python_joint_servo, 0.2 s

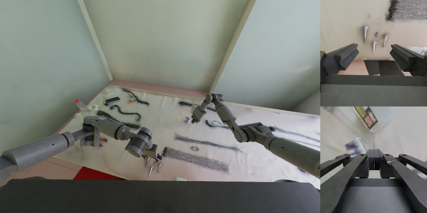R joints 139 -80 -83 -41 13 83 66, 693 -321 66, 11 7 -99, -86 -49 -13, 0. L joints 33 95 -7 -96 -54 94 -100, 325 62 152, -1 0 -100, -23 -97 0, 72. Torso joints 40. Base. Camera 108 -2 892, 69 1 -72, 1 -100 0
right.servo_j([2.433, -1.389, -1.455, -0.711, 0.234, 1.457, 1.157])
right.gripper.move(0.000)
left.servo_j([0.578, 1.652, -0.123, -1.683, -0.951, 1.637, -1.746])
left.gripper.move(0.072)
torso.move(0.040)
base.move(0.000, 0.000, 0.000)

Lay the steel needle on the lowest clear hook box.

right.servo_j([2.579, -1.416, -1.465, -0.433, 0.201, 1.314, 1.150])
left.gripper.move(0.074)
